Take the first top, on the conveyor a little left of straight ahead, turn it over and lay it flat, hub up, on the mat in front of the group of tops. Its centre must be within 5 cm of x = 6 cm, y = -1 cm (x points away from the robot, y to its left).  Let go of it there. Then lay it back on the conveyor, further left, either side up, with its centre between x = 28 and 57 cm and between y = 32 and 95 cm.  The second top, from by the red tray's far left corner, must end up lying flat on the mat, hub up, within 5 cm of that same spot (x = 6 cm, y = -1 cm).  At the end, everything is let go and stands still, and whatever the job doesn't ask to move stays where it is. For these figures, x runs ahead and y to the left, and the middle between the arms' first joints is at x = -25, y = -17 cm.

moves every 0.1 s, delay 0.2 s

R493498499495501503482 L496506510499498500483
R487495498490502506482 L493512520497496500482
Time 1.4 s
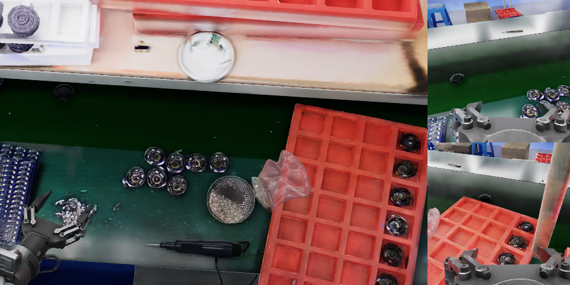C574 R620780289477561576596499530090e577757167 L424777302526560576594501467090e411734159

R475489497482501510486e600367443 L487522538495493500488e456514541
R467487495475502514500e637291452 L482529551493490501500e420490560
R449500490468498515500e639275486 L481535553491491502500
R430509492464495516500e625290530 L481537551490491502500
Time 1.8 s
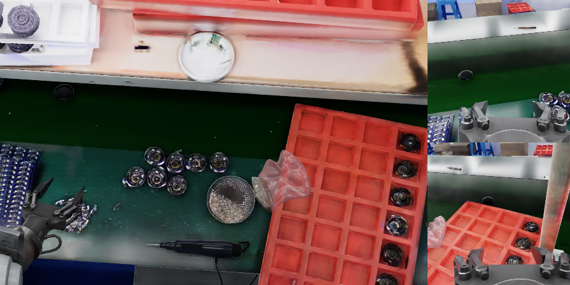C574 R617774290474564573596509526073e588745162 L419783314519563575597500476073e400737171

R406520505471485509500e605339561 L479536553491490501500e457495578
R390529515480475502500e585392583 L478535554492490502500e471498577
R388530519491468495500e563446588 L477535554492490502500
R409519518502469492500 L478535554491490501500
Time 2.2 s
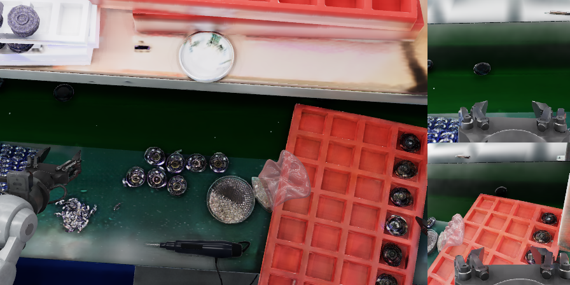C574 R603770293465575557593521530072e618699160 L412797336507573568600499490073e377734202

R432508523507474492500 L478532554492489501500e499502572
R436505523507475493500 L476531552492490502500
R454503516506482495500 L483521536495493502500
R472501509503490497500 L489512520497496501500
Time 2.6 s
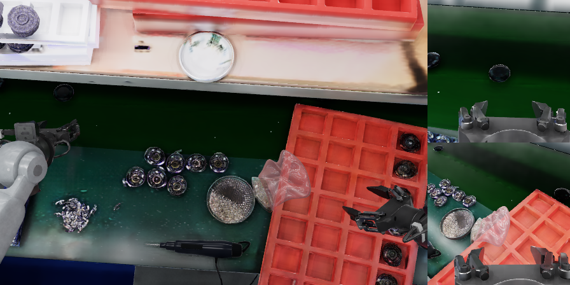C574 R570777303455579541577510563072e636688188 L404810358497580560600500505073e375736230

R488501503501496499500 L497507506e499495511
R495500501 L498502502
hold
hold
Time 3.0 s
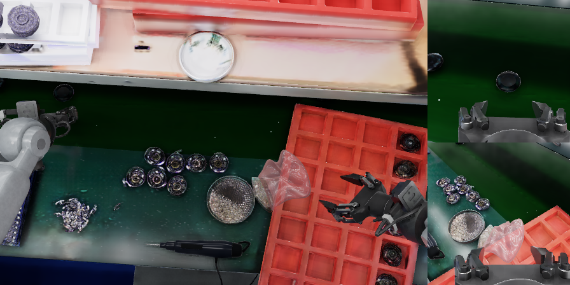C574 R561778306453579539568505573072e640689200 L401815365493582556599501510073e377737241

hold
L499507507
L498512514
L497520522
L495525528e511501530
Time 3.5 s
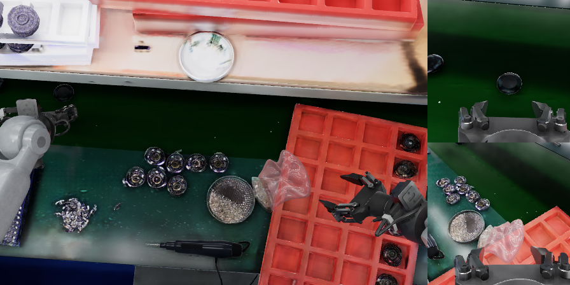C574 R561778306453579539568505573072e640689200 L401816367493582556599501510073e377737244

L495525527e509497531
L493522523
L495517515
L497514509
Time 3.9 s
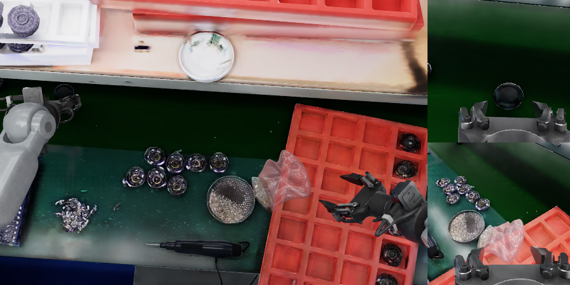C574 R561778306453579539568505573072e640689200 L400825378494582556600501510073e382738253

L497508505e499493510
L499505503e496489509
L498502501
hold
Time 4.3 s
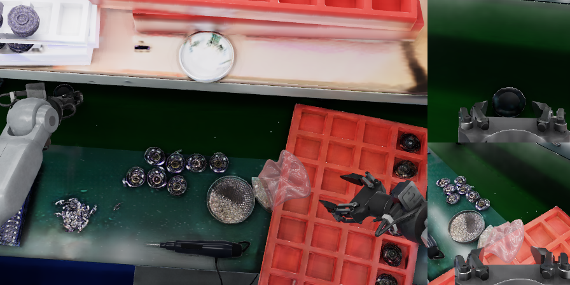C574 R561778306453579539568505573072e640689200 L399829382494582556599501510073e384739258

hold
hold
L501500500501500500460
L501500501501500500460
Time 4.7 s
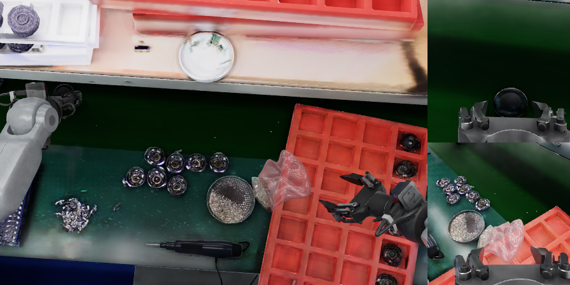C574 R561778306453579539568505573072e640689200 L399830382493582556599501510073e384737259

L501501499500500500460
L502501499499500500460e496491505
L502492499502500500460e491487500
L502483498505501501460
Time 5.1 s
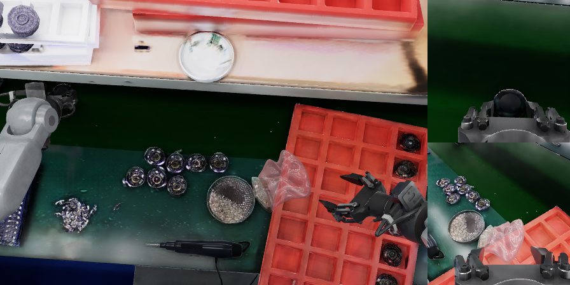C574 R561778306453579539568505573072e640689200 L399829382493582557599501511051e383736259

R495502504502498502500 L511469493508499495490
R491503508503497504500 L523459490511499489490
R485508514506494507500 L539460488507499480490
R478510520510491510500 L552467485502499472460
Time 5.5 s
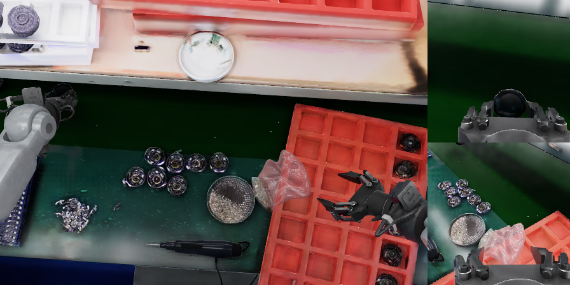C574 R559777308450577540566504575072e640689202 L401821380496578563599496512047e378732255

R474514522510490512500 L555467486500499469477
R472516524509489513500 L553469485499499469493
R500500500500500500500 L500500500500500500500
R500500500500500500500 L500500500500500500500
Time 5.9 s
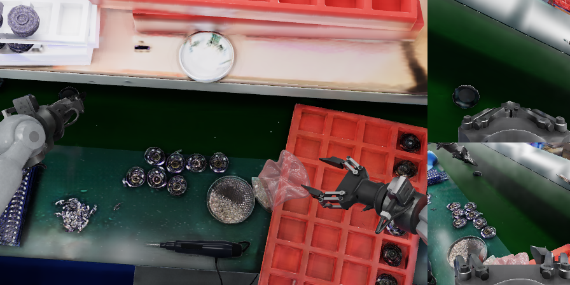C574 R549779317433560544556502583072e641690211 L422808373525572565589457513000e373728247

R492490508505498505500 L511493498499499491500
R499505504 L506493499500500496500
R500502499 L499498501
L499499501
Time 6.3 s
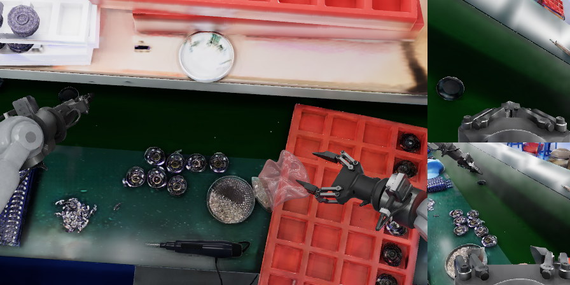C574 R548779319431557544554501584072e641691215 L425806372530571564587452512000e372727245

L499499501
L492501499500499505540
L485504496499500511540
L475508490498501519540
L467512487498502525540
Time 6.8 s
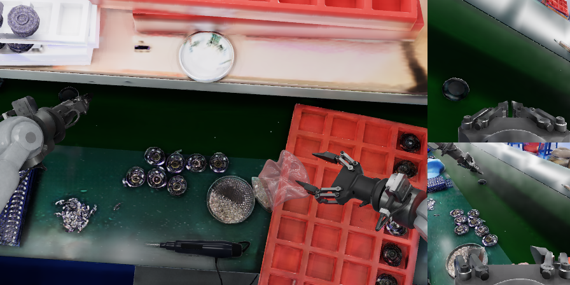C574 R548779318431558543554501584072e641691216 L422807372526573564589457513019e372727245

L469512486498502525531
L472511487498502522518
L483507491498502515506
L490504495499501508500
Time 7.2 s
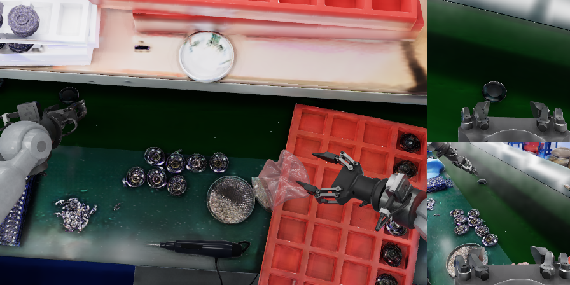C574 R548779318431558543554502584072e641691216 L408812367500579562599490512069e371725245

L498501499500500503500
hold
L502500500e499496503
Le499495503
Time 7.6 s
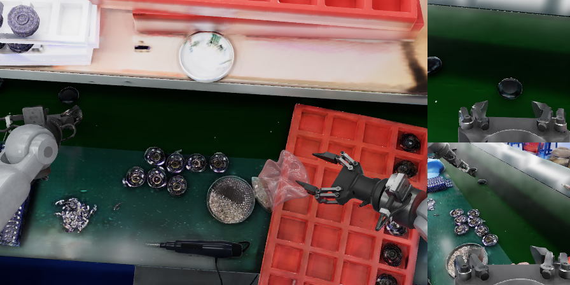C574 R548779318431558543554502584072e641691216 L404813365492579561599502511072e371724246

hold
hold
hold
L500507506499500500500
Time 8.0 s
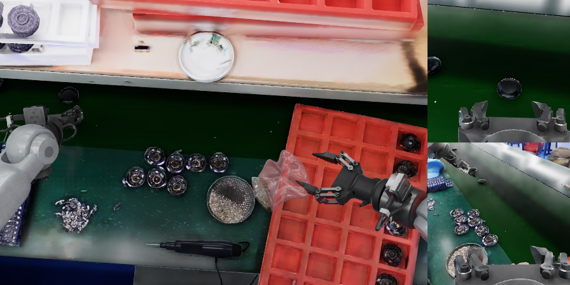C574 R548779318431558543554502584072e641691216 L404813365492579561599501511072e371724247

L499514512
L496523520497500500500
L493529525496500500500
L492525525497499500500
L490522519
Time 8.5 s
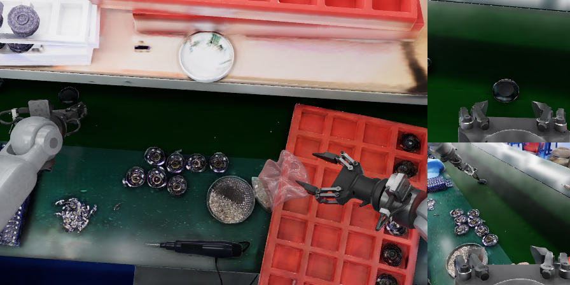C574 R548779318431558543554502584072e641691216 L405820371493581559600501510072e375728251

L492516513e508499518
L494513508e504496514
L495508505
L496505503
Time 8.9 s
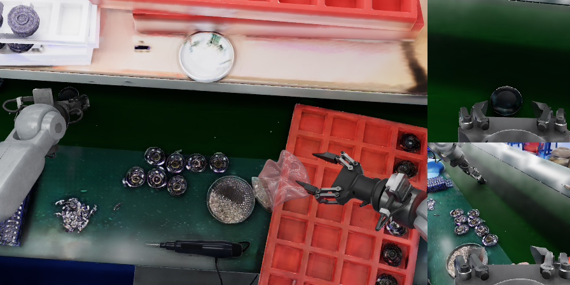C574 R548779318431558543554502584072e641691216 L404828378493582557599501511072e380732259

L498503502
L498501501
hold
hold
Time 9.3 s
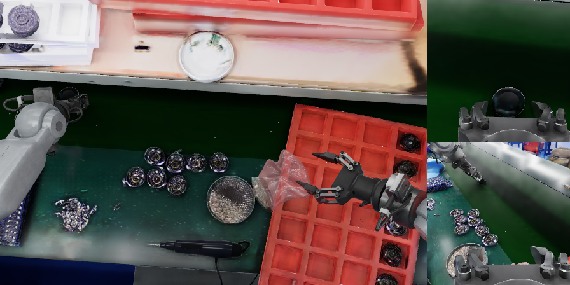C574 R548779318431558543554502584072e641691216 L403829379493582557599501511072e381732261

L498501501499500500460
L496501502499500500460
L497501501500500500460
L499501499500500500460
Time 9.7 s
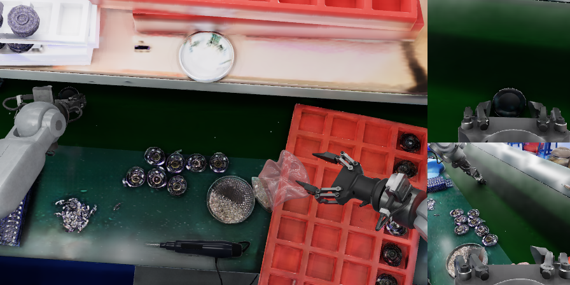C574 R548779318431558543554502584072e641691216 L403829380493582557599501511056e381732261

L500492499502500500460e493490499
L500483498504500500460e489486494
R497503503501499501500 L511469494508500496490
R494505505502498503500 L523460490510500490490
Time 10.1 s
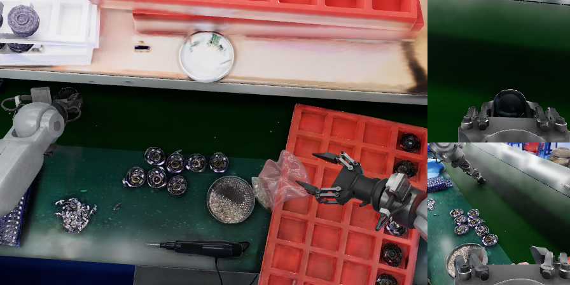C574 R548779318431558543554502584072e641691216 L402828380493581558599501511050e379730260

R489507508502496505500 L539463484506500480490
R485509510502495507500 L551467485502500472490
R478506515501494510500 L554469486500499469490
R473505517499493513500 L552470486499499469490
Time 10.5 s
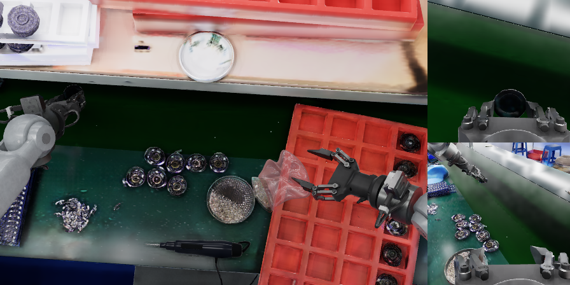C574 R545780321426552542551502586072e641692222 L413814375508575565597479512050e372723252

R469500520498492515500 L551471486499500469490e497503484
R467498520497492515500 L551471486499499469490e499508485
R466495521497492516500 L550473485498499469490
R465493521496493516500 L551473486498500470490
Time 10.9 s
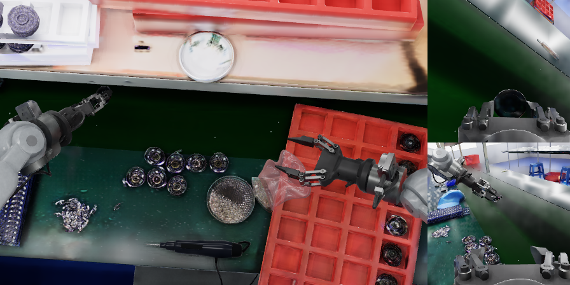C574 R534780328413536534541513590072e638698239 L435801369541565565577437515050e370722246

R467495521496493515500 L550473486498499470490
R467494519497493515500 L552472485499499469490
R467494521497493516500 L553472484499500468490
R465494520497493517500 L552472484498500468490e516532491
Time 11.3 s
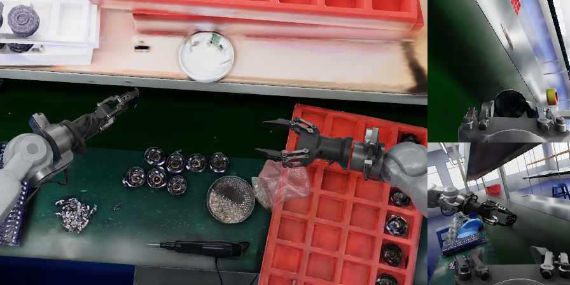C574 R522776337404515524527525593072e630707257 L456790363564542564541411518050e371727242

R467495520497494515500 L551472485498499468490e521536490
R468496517497494514500 L551471485498499468490
R475496514498495511500 L548474485498500470490
R480499511498497508500 L545474487498499472490
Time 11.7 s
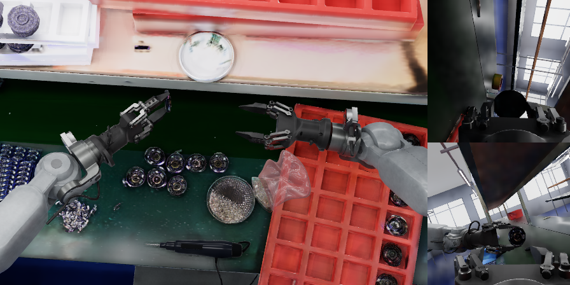C574 R510772345401493514511534593072e617719270 L477778357576510564496402521050e378739239

R488499507499499504500 L530484491499499481490
R493500504500499502500 L517493494499500490490e516517495
R498499502 L505498499499500496490
hold
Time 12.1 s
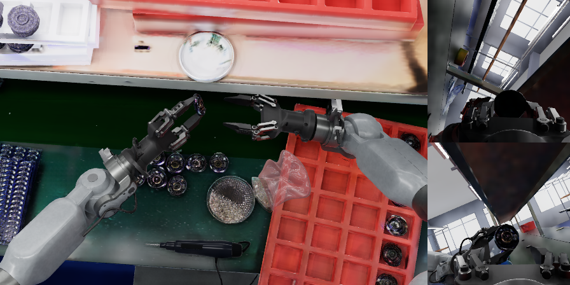C574 R504771348402484510504537593072e608726275 L493769352575486565463410523050e387750237

hold
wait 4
R489496501
R478493502
R470490501
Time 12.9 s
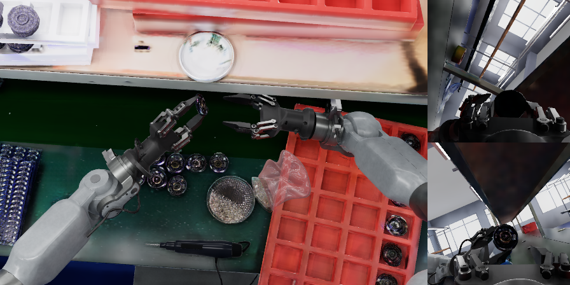C574 R503771349402483510504537593072e606727276 L494768352575485565461411523050e389752236

R469489501
R478492500
R486495499
R494499499
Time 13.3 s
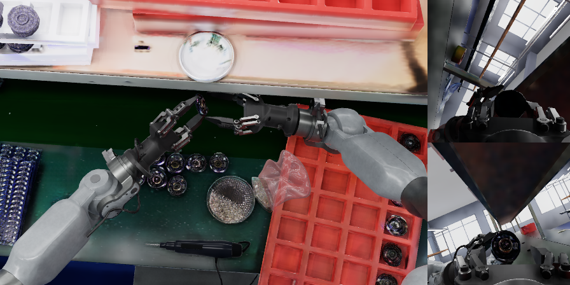C574 R493768351402483511504537593072e604727278 L494768352575485565461411523050e389752236

R498500499
hold
hold
R499500499500500500460
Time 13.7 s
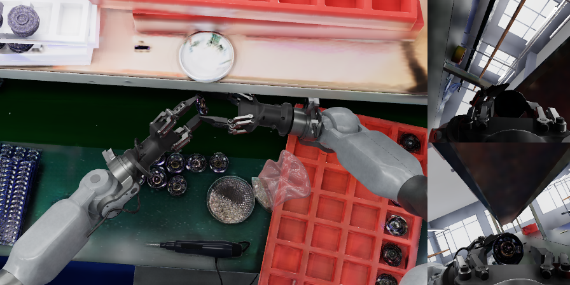C574 R491767350402483510503537593072e603727279 L494768352575485565461411523050e389752236

R499500499500500500460
R499500500500500500460
R500500499500500500460
R500500499500500500460
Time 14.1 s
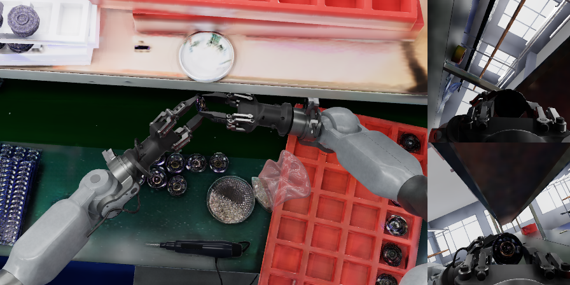C574 R491768351402483511504537593047e603727279 L494768352575485565461411523050e389752236

R500500499500500500460
hold
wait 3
L500500500500500500523
L500500500500500500523
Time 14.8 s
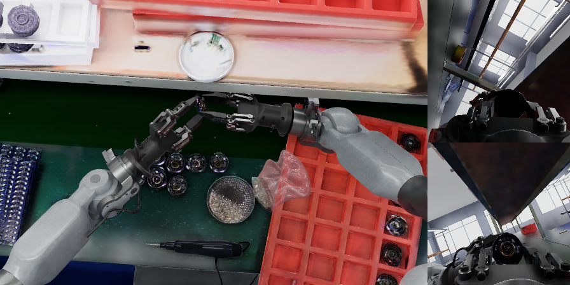C574 R491768351402483511504537593047e603727279 L494768352575485565461411523050e389752236

R502500500 L489502490500500500519
R504501501 L479504481500500500505
R507509495500501495490 L462510469
R510517488501502491490 L451512462
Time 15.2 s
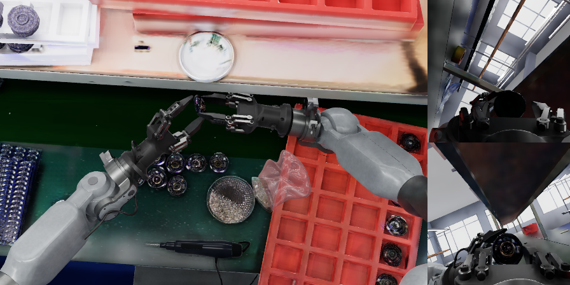C574 R490767350402483510503537593047e604726279 L490769350574485565461411523071e386750234

R500527475501503482490 L445517465
R488536465501504475490 L447517470
R479536454502503472490 L462513481
R475537452502503471490 L477510488
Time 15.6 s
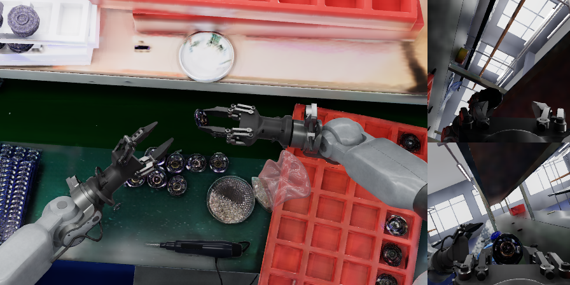C574 R490778343401503514514534593047e610720276 L471773336575484565461411523071e376739226

R473535451502502472490 L491503494
R472534452502502472490 L496502498e495492507
R470535451501502472490 Le495492510
R466534448501501473490
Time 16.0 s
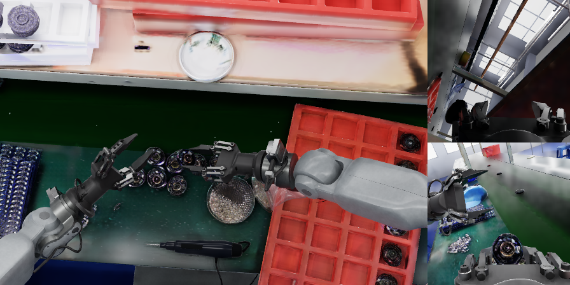C574 R481797325413545520533522592047e614710277 L462777332574485565461411523071e373734224

R466536450501501474490
R465538451501500475490
R472537464500499485490
R478535477500498494490 Le497494508
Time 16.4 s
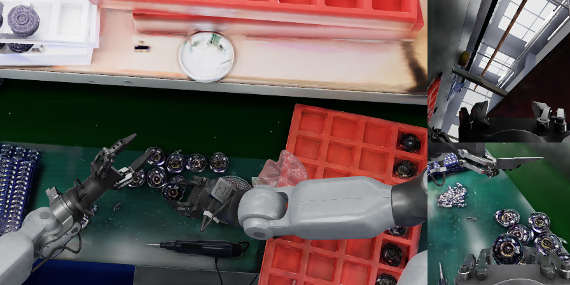C574 R472813309441576526544504590047e599713288 L462777332575485565461411523071e372732226

R496533495500501496490 Le496493510
R499526498
R500514501
R501508501
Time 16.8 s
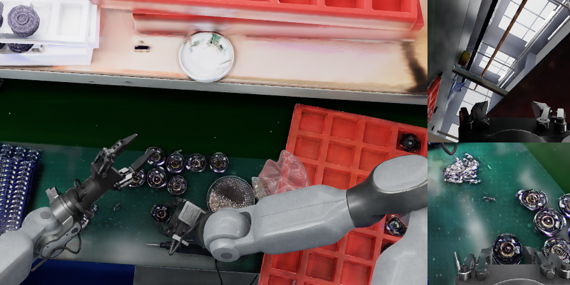C574 R465826301449582525543500590047e585722292 L462777332575485565461411524071e371731228

R500503501
R500503501
R500503501
R500503501
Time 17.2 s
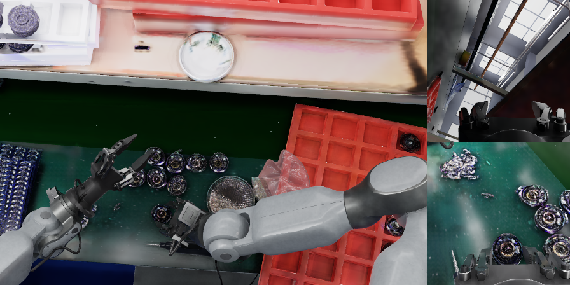C574 R465828301449582525544500590047e585723292 L462777332575485565461411524071e371731228

R500503501
R500503501
R500503501
R500503501
R500503501500500500524
R500503501500500500524
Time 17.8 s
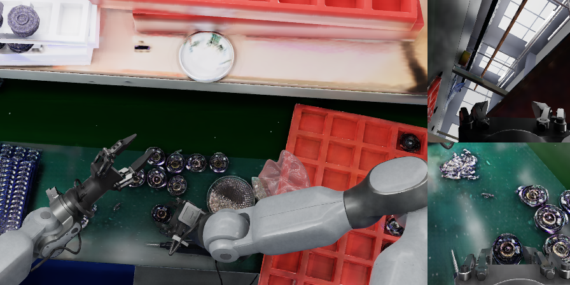C574 R465828301449582525544500590047e585723292 L462777332575485565461411524071e371731228

R502494501500500500521
R504483501500500500507
R510471508501503500500
R516465517501505501500 Le498495507
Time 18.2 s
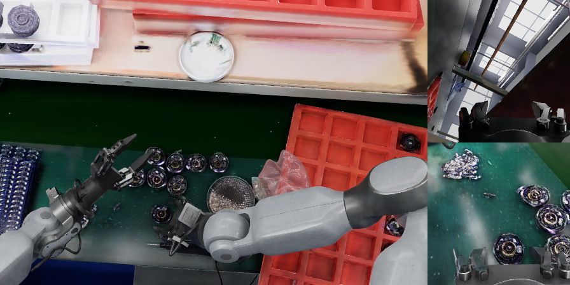C574 R465827300448582524543500590068e586722292 L462777332575485565461411524071e371730228

R526473531502508502500 L500504496502502506500e495489508
R536484545503512503500 L502509491504504512500
R544492552504516503500 L501514485507506520500
R547494556504517503500 L503518480508508526500
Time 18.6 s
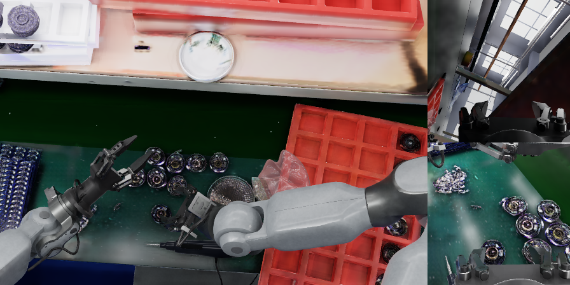C574 R472816308449580530550500587069e594717290 L462778331577488563467408522071e370727230

R548495557504517503500 L501519479509509529500
R549496558504517503500 L503519476509510529500
R549496557504517503500 L503519476509510529500
R549496556503517504500 L505518476510510529500
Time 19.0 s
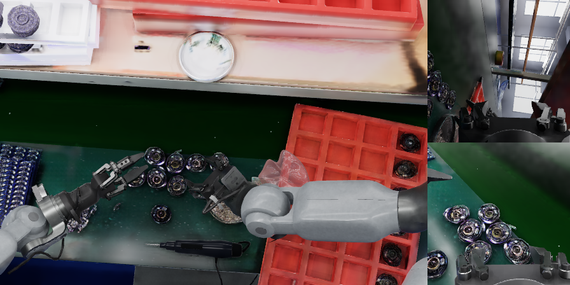C574 R489813329453576545568498573069e605714283 L462787323583512554508401511071e365717230

R551497552503517503500 L505517477510510528500
R554498549503518502500 L505516476509510528500
R560500537502521501500 L505517476509509528500
R567502527501523501500 L507516475509510528500
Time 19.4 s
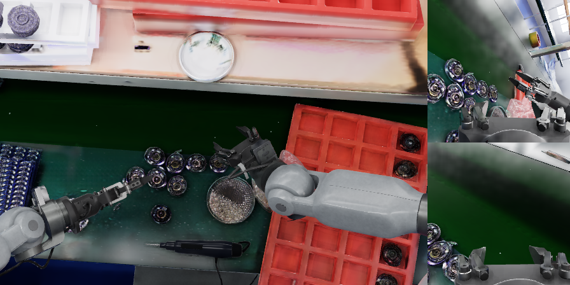C574 R508811349461571559583499556069e613714277 L461797314578542546551414493071e362705230

R569505517500523500500 L507517473509510528500
R572506515500524500500 L507516475509510528500
R570505514500523500500 L507517474509510528500
R569505514499523499500e509497489 L508517473509510528500
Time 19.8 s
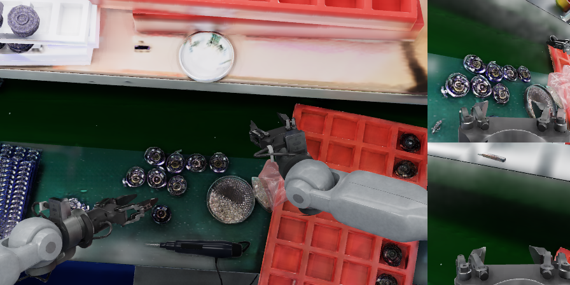C574 R533812359481569570596500527069e618714271 L460806306559567545581447474071e361701230

R566503514499522500500e507497493 L509516474507509526500
R561501514500521500500 L510515475507509523500e511544491
R545500511501515499500 L508510482505506515500e509534490
R526502506500508499500 L506506487501503508500
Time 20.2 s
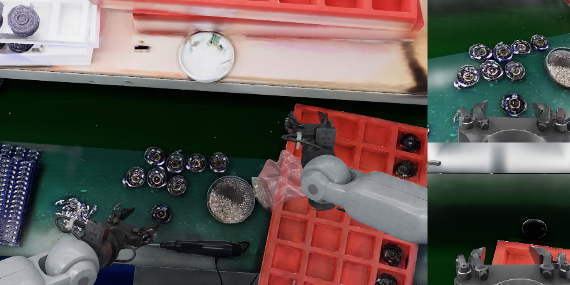C574 R559814364503570571600500496069e622714267 L460814297533580550590490457071e363710230

R512502502500503500500 L503502496501502504500
R507500501 L504501497
R504500500 L502500498
R502500501 L502500498
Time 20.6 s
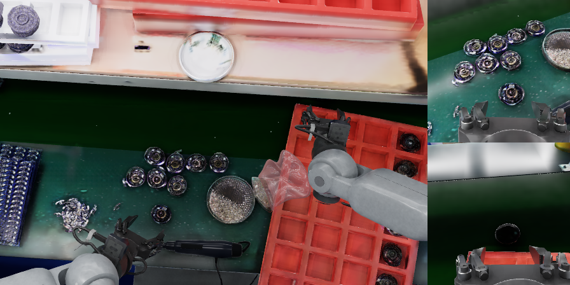C574 R568814366511570571599499485069e622715266 L461816294525582551588503453071e366719227

L502500498
L502500498
hold
hold
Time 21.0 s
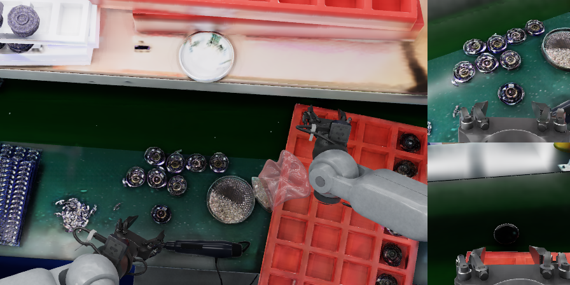C574 R569814366511570571599499485069e622715265 L462816293525582551588502453071e366719227

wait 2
L503509505
L506517510
L507527514
L507531517499499500500
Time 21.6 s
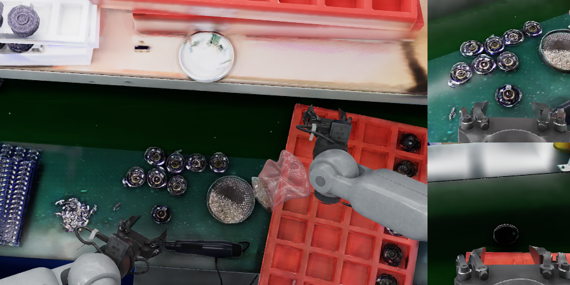C574 R569814366511570571599499485069e622715265 L464818294526582551588502453072e367722228

L504525514
L500518511
L500511506
L499508503
